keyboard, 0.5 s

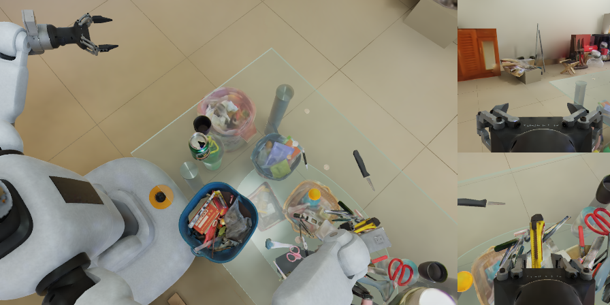R 378 940 19, 43 89 17, 37 0 -93, 42. L -370 836 650, 92 26 28, 29 0 -96, 102. Camera 1016, 0 96 28, 100 0 0

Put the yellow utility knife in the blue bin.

R> d12 f26 w7
